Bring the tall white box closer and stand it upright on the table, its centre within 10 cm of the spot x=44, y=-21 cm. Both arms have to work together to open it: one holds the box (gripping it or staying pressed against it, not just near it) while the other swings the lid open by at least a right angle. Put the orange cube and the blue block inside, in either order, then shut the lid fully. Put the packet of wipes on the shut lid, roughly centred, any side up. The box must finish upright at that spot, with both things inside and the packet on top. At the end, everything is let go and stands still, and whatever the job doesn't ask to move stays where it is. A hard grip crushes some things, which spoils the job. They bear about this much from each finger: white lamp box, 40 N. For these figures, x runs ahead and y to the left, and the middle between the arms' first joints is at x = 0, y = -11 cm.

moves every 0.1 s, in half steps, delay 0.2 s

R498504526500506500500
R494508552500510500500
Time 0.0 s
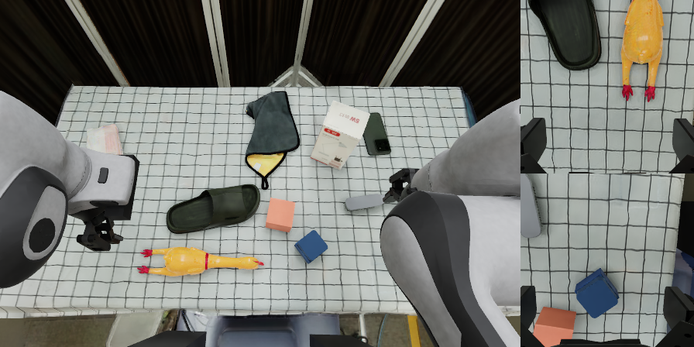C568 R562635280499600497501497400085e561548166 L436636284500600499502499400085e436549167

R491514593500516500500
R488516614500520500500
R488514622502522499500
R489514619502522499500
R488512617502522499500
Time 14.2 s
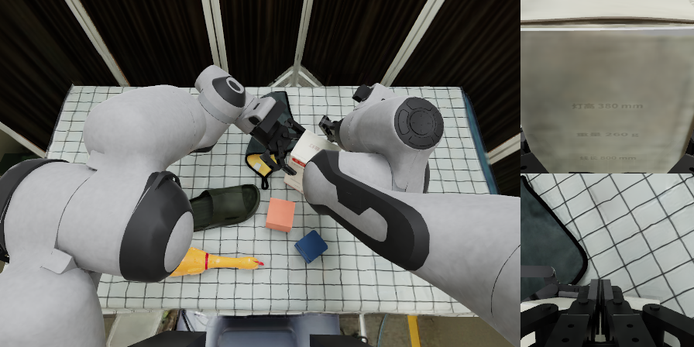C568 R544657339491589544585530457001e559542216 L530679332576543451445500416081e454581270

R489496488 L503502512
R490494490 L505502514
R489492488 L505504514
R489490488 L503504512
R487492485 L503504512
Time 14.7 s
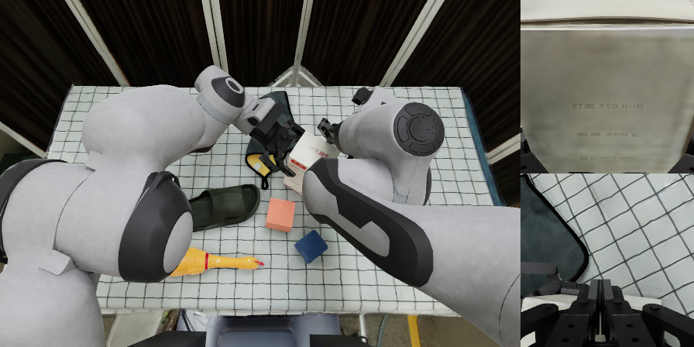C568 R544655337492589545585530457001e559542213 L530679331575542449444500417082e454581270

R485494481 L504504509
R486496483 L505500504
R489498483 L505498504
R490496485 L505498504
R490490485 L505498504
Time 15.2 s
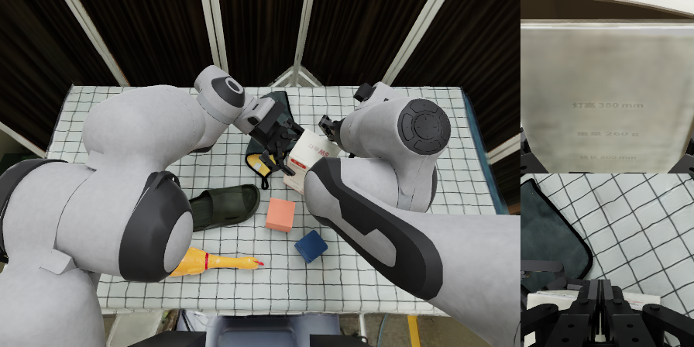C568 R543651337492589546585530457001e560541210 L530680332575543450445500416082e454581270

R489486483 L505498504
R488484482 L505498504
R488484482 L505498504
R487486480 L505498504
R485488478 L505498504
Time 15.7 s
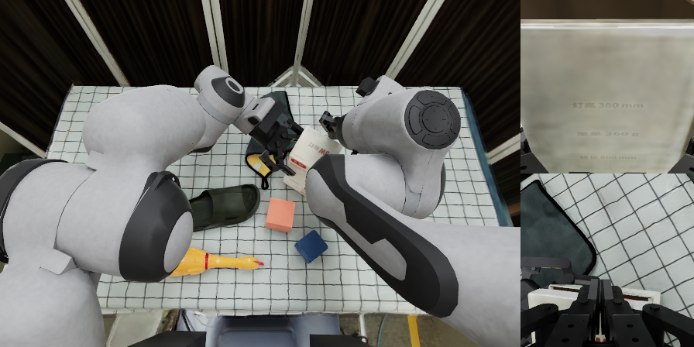C568 R542645335491589545585530457001e560541205 L530680332575543451445499416082e454581270

R485492478 L505498504
R488498482 L504498502
R494500495 L504498502
R502496506 L504498502
R502498506 L504498502
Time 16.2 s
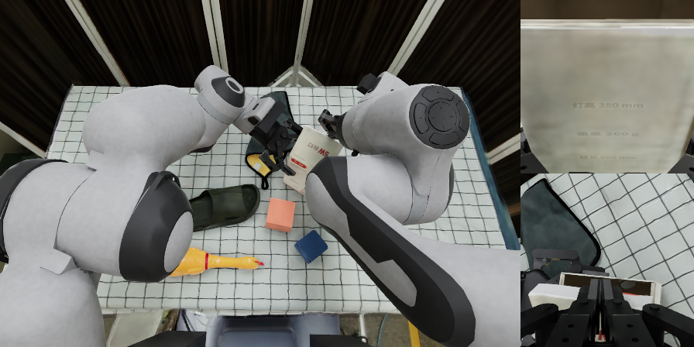C568 R541641333491589545585530457001e560541201 L530680332575543451446499416081e454581270

R500502500
R497504495 L498500494
R496502493 L497498495
R500500500 L498498497
R500500500
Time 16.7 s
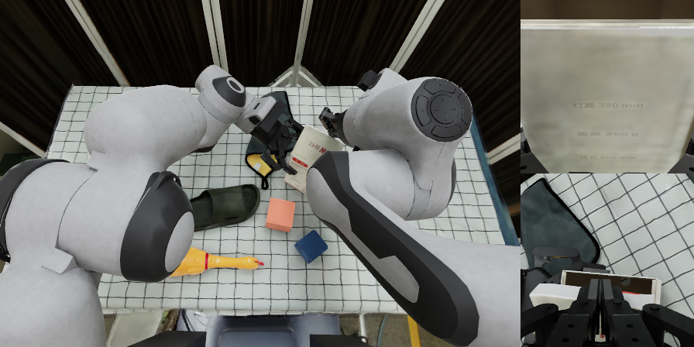C568 R541641333491589544585529457001e560541202 L531680332576543451446500416081e455582270

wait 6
R510504518483500511499
R519506535467498522499
R521512541454496529499
R512520533453498527499
R496534508454498524499
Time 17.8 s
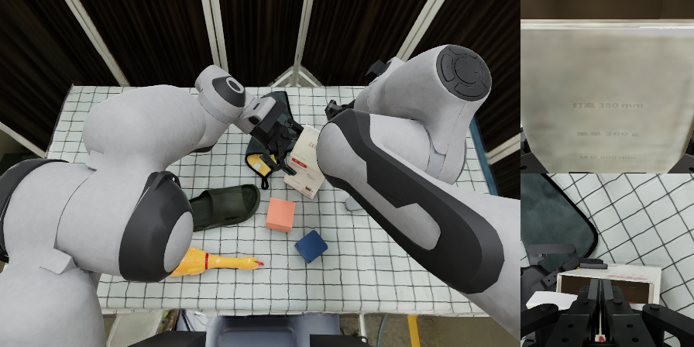C568 R545642338479595525581531451001e561542211 L530679332576543451446500416081e454581270

R497534502458498524499
R489520488463498520499
R484506480466498518499
R476474472478498510499
R481454472486498505499
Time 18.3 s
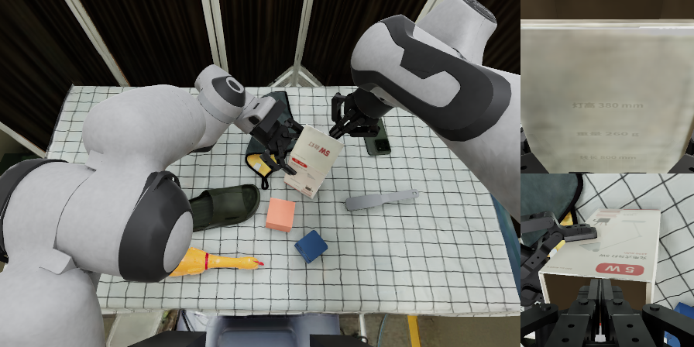C568 R542650336461591488577525441001e561546229 L531679332576543451446500416081e454581270

R476446461499500496499
R471454450508498490499
R466478446514500485499
R470492448515500483499
R477502460513500484499
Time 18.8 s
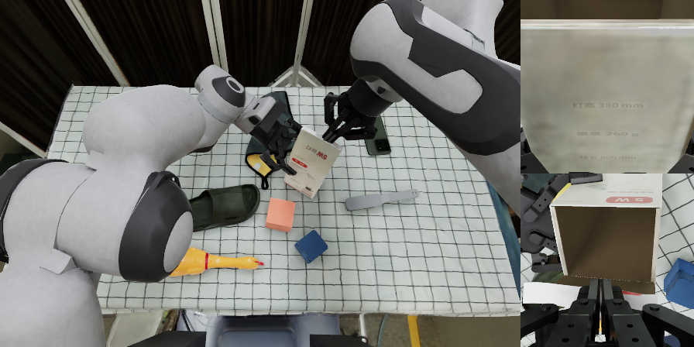C568 R535639326464592487578522442001e561544221 L531679332576543451446500416081e454581270

R481500465513500487499
R490500478508500490499
R495500486504500492499
R498502497
hold
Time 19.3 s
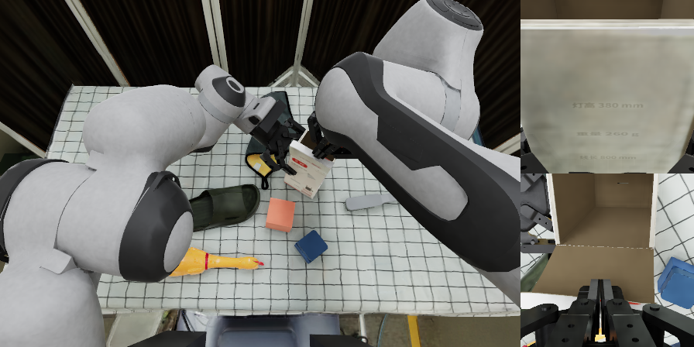C568 R531639318475597495581519444001e561541208 L531679332576543451446500416081e454581270

hold
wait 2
R532500490501500494499
R561498483502500489499
R598496470503500483499
R613496464504498481499
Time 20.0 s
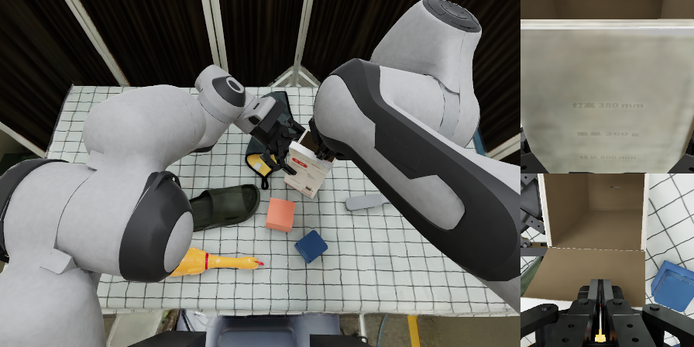C568 R535639317478597496582516444001e561541206 L531679332576543451446500416081e454581270

R622500458504498478499 L497468502
R619504458505498475499 L494434502
R548524460505486482540 L478396517505498511490
R482544459503474491540 L461388529510496525490
R434554470501472497540 L440396533515494533490
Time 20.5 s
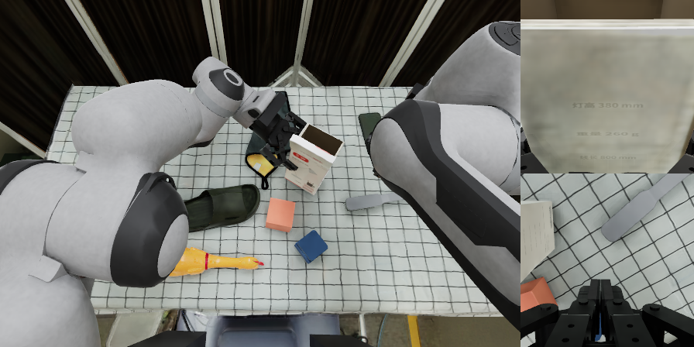C568 R564640307498600500586502449004e563541194 L529668334575545452446500416081e453576266

R432550478501476497540 L430410528515492533490
R428548491500480500540 L401450511517490539490
R424558491500484500540 L381478499520490547490
R425564496499486503540 L373498487520490547490
R427566499501488502537 L376502485519492543490
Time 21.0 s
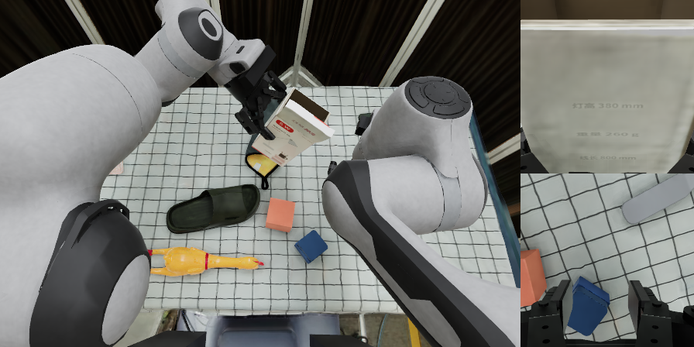C568 R545654301501600500595499469047e562541194 L506648341557575467454496411081e449559252

R426564502500488500529 L372508486519492543490
R425566500500488500520 L370506487521490541490
R423570501500492500512 L375500486521490541490
R420572503500496500500 L373502484519492543490
R432562503 L376504488519492543490
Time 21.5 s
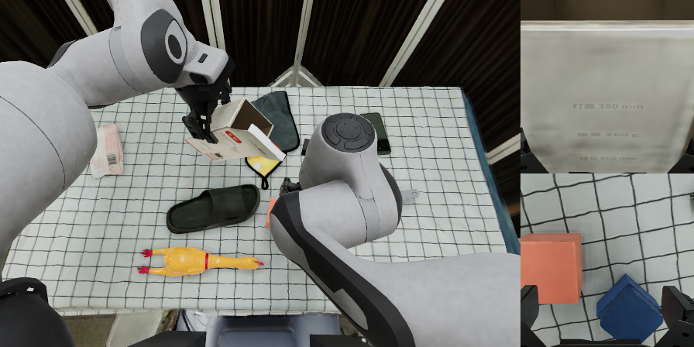C568 R526671300500600500598500480085e557541208 L473647339526596487464497407081e444548235

R447546504 L378504488518492541490
R481518504 L411502490515494529490
R494504502 L444502492511496519490
R501498502 L479500497504500509490
L494500499
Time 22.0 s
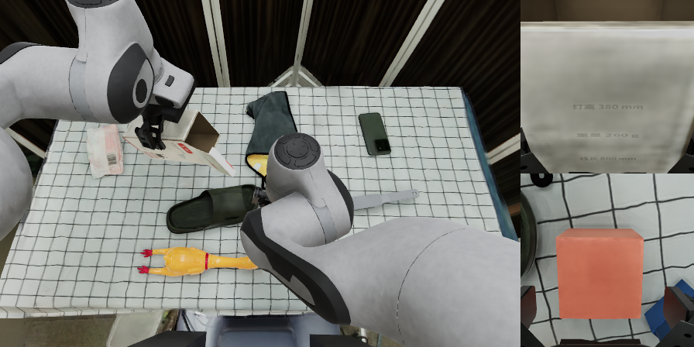C568 R514681300501600500598499481085e552544219 L446648337497600501471500404081e439544225

hold
hold
hold
hold
hold
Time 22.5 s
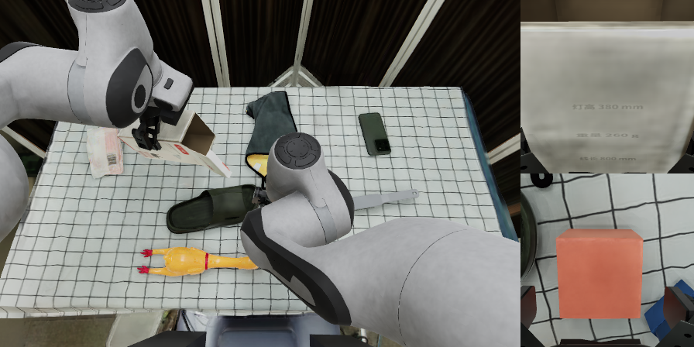C568 R515681300501600500598499480085e552544221 L446648337495600501470499404081e439544224

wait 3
R501522502499498503500
R501544504
R501556504
R498548501
R498520501502500499460
R498504501502500499460
R498496501501500502463
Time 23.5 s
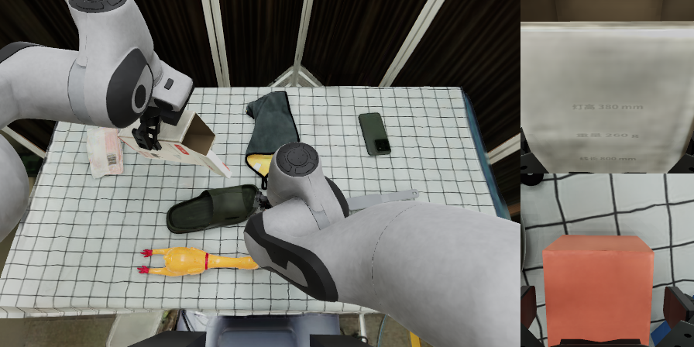C568 R515692300500600499598500481082e550546227 L446648337495600501470499404081e439544224

R500496500501500502472
R501498497500500500482
R501500497500500500485
R501500497500500500485
R502498499500500500485
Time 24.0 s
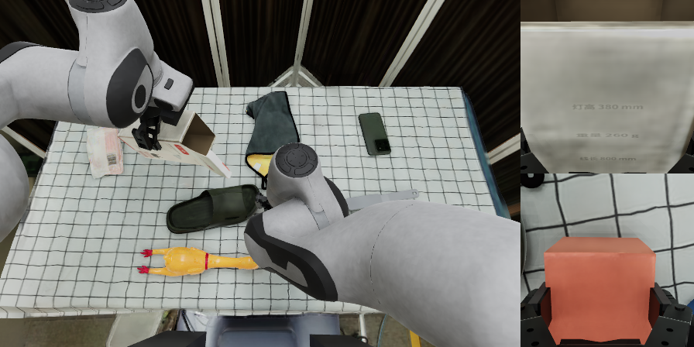C568 R515691301500600500598500481059e551546226 L446648336495600501470499404081e439544224

R500498500
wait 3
R500468500
R498434501
R496396508501500509490
R493386512502500518490
R493396522508502540490
R489406527512506557490
R487414531516506566490
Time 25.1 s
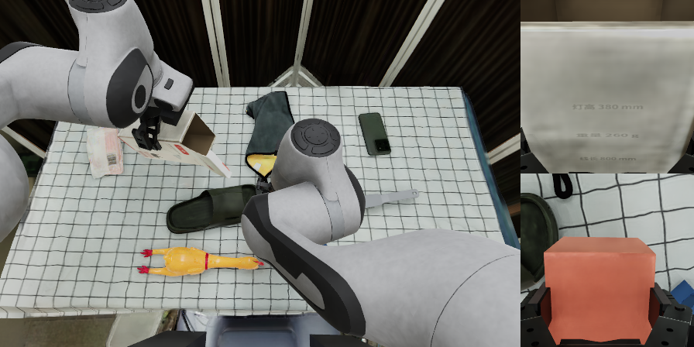C568 R513667304485599503597515480059e556542210 L446648336495600501470499404081e439544224

R483412531517504564490
R479408533515504565490
R483408536515504565490
R480418538517504564490
R474428537517504564490
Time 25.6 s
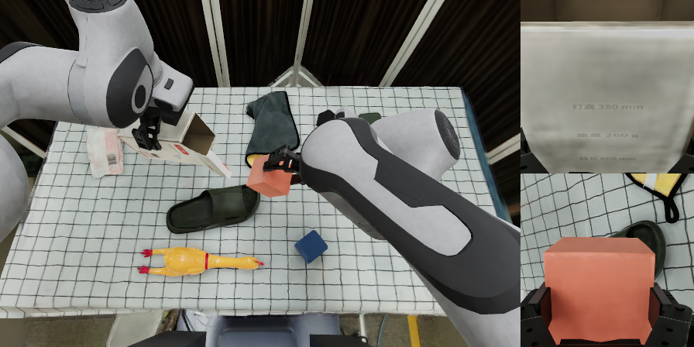C568 R509645312437576517573565481059e564541200 L446648336495600501470499404081e439544224

R451462535513504544490
R437490538508504526490
R415518531502502511490
R418528532503500508490
R438534526502502506490
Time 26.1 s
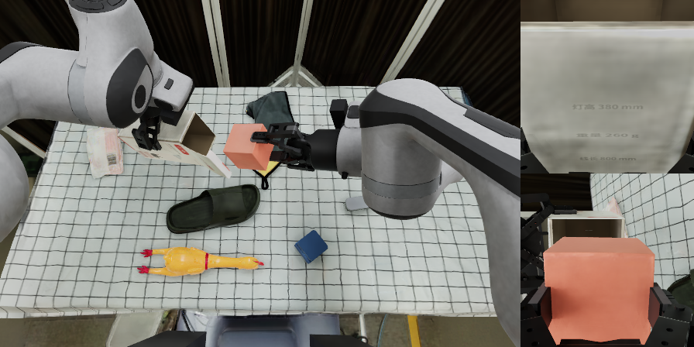C568 R495633321412541526539591488059e563541207 L446648336495600501470499404081e439544224

R445526523502502506490
R472510512
R495502506
R507500503
hold
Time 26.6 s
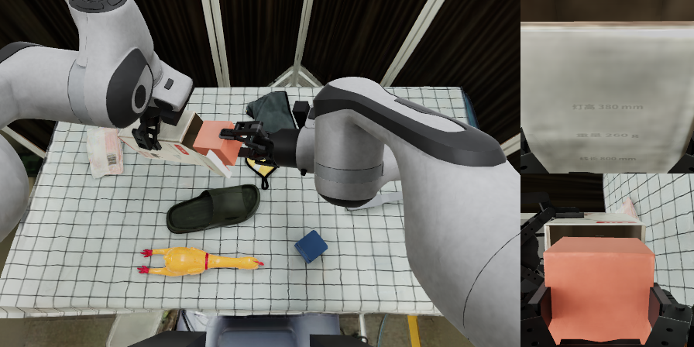C568 R484638325411537527535593488059e557543217 L446648336495600501470499404081e439544224

hold
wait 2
R483510504
R466518511
R449524518
R446524520
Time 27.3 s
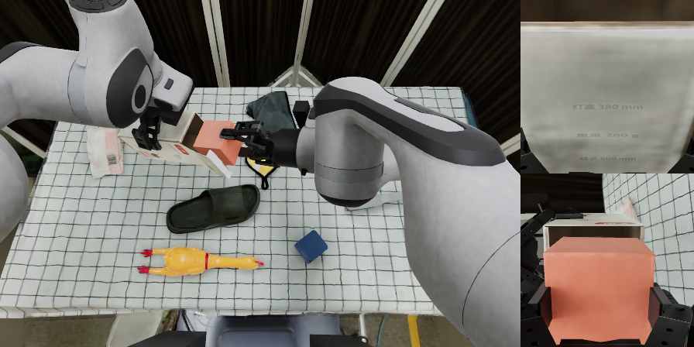C568 R481640325411537527536593488059e555543219 L446648336495600501470499404081e439544224

R450520519
R455518519
R475510512500500500525
R493504507500500500525
R504498502500502500525
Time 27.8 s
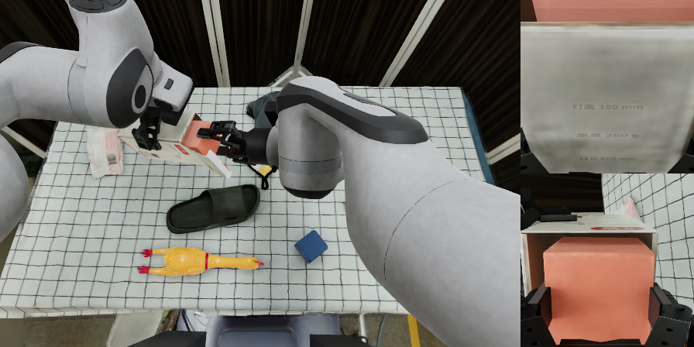C568 R469645329411538526536593488059e549546225 L446648336495600501470499404081e439544224

R500498500500500500517
R499500498500500500508
hold
hold
hold
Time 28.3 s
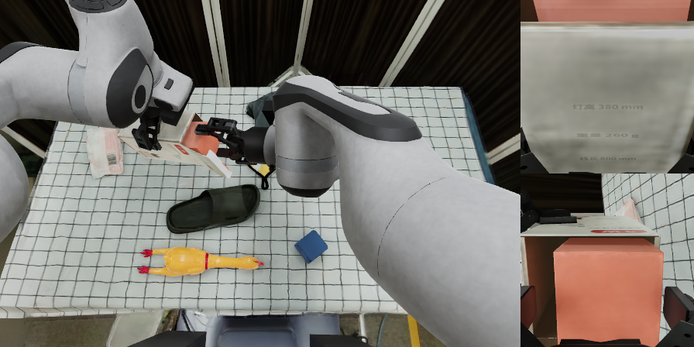C568 R470645329411538527536593488085e551545224 L446648336495600501470499404081e439544224

hold
R530486487
R558474475
R597456454
R610452445
R608476439500492490500
R595498438504486481500
R568526444505474461500
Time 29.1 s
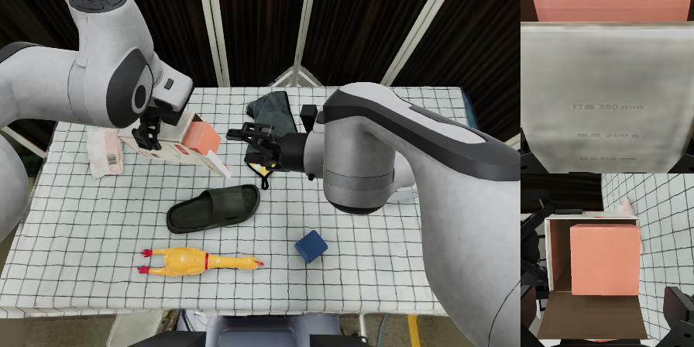C568 R493636319412539526538592490085e560542211 L446648336495600501470499404081e439544224

R554540448507464449500
R543552454507462442500
R545562452507462442500
R547566449508462441500
R547564449509464443500
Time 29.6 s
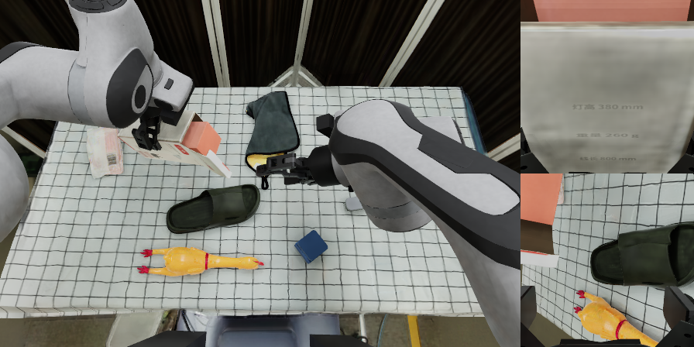C568 R508648305433574506574566514085e564541201 L446648336495600501470499404081e439544224

R548562450509464443500
R550564449509464443500
R548562453509464443500
R551562454511464442500
R558572451508476458500
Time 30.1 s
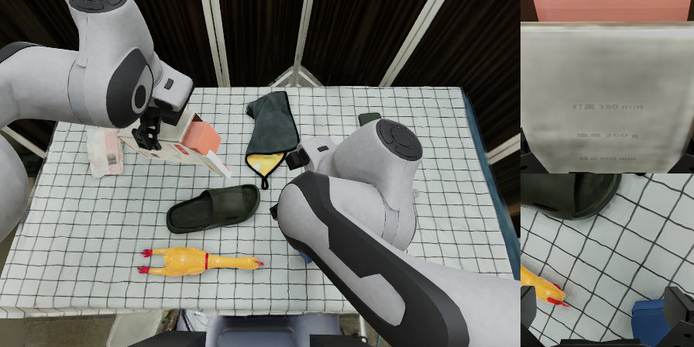C568 R520665292479598497586520548085e562541198 L446648336495600501470499404081e439544224

R566580448505486475500
R561572458503494491500
R543554471
R517524489
R506506498
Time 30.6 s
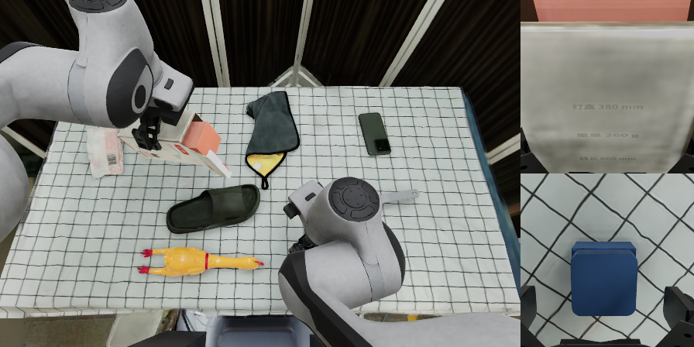C568 R534683280500600500581500559085e559541198 L446648336495600501470499404081e439544224

R499496506
hold
hold
hold
R500524500497498499500
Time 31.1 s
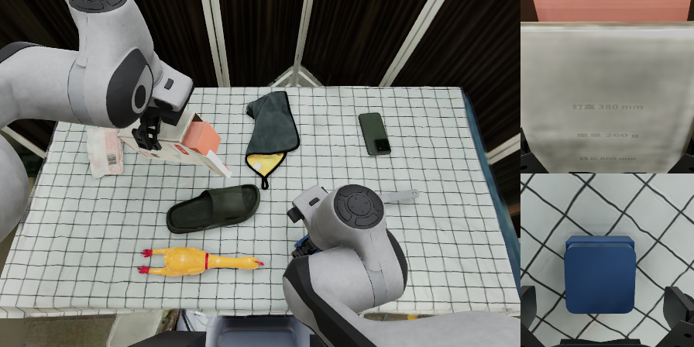C568 R535683280500600500581500559085e559541200 L446648336495600501470499404081e439544224

R500546500
R499556503
R499548506
R499522503500500500460
R499508503500500500460
R499496503501500502460
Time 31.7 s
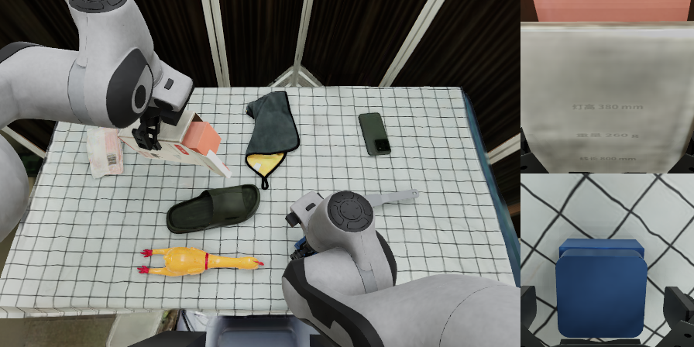C568 R535694279500600499580500560081e556542211 L446648336495600501470499404081e439544224

R501496502500500500468
R500498500500500500477
R500498500500500500486
R500500500500500500489
R500500500500500500489
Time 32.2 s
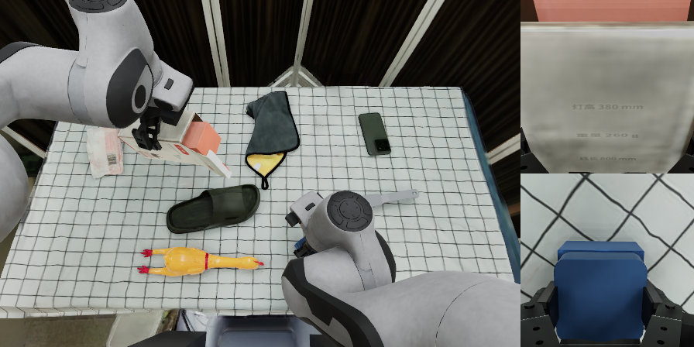C568 R535694280500600499580500560051e557542211 L446648336495600501470499404081e439544224

R498468501500500500489
R498436501
R491398511498506508490
R482388520497510517490
R468400539492520534490
R460416549489530548490
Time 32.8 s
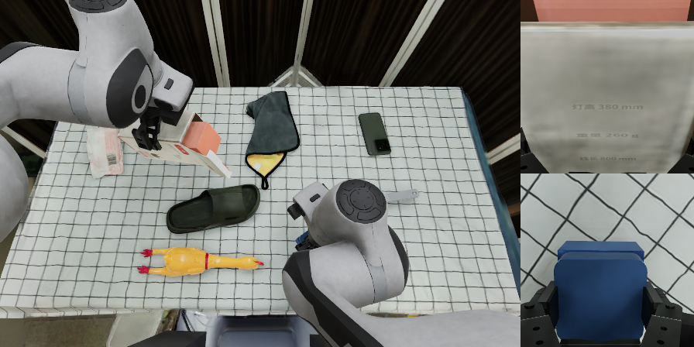C568 R533676282495600499583505556051e561541198 L446648336495600501470499404081e439544224

R454428558489534556490
R452426561491534554490
R447424560491532554490
R449424564491532554490
R452426564493534553490
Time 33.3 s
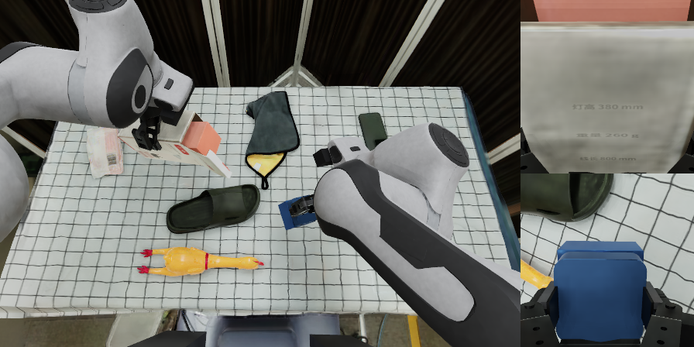C568 R522654297450586500584549526051e567541195 L446648336495600501470499404081e439544224

R452422564493534553490
R450428561493534553490
R448434562493534553490
R438462554496526541490
R428484547497518528490
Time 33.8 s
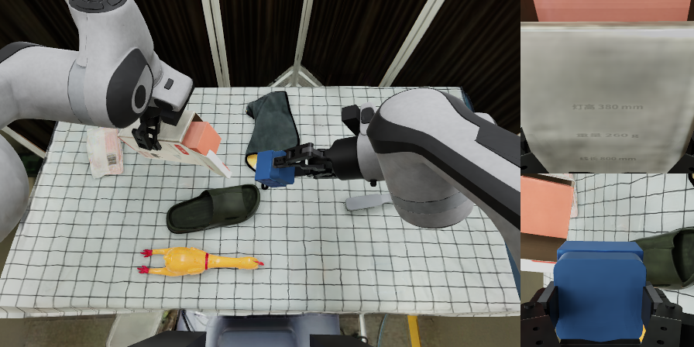C568 R510634314417553518553585496051e568541201 L446648336495600501470499404081e439544224

R419510538498512518490
R417524535501508512490
R430528526500506507490
R444520524500506507490
R473504514501504504490
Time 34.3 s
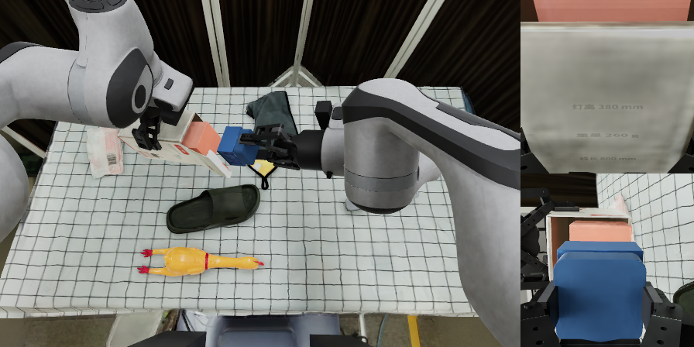C568 R492636322412540525538592489051e562541211 L446648336495600501470499404081e439544224

R492500506
R503496501
hold
hold
hold
